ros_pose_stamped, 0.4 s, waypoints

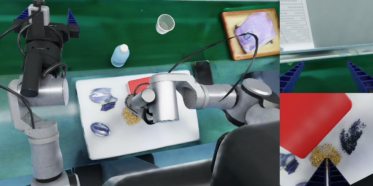R 211 -24 18, 0 0 -100, -65 -76 0, 6. L 532 227 176, 94 -13 -30, -13 -99 3, 103. Camera 168 185 850, 13 -27 -95, -13 -96 26
right_pose: {position: {x: 0.2111, y: -0.0240, z: 0.0179}, orientation: {x: 0.939, y: -0.344, z: 0.001, w: 0.001}}
right_gripper: {position: 0.0057}
left_pose: {position: {x: 0.5317, y: 0.2271, z: 0.1761}, orientation: {x: 0.806, y: -0.043, z: 0.589, w: 0.049}}
left_gripper: {position: 0.1034}

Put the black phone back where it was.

right_pose: {position: {x: 0.2115, y: -0.0231, z: 0.0181}, orientation: {x: 0.939, y: -0.344, z: 0.002, w: 0.001}}
right_gripper: {position: 0.0176}
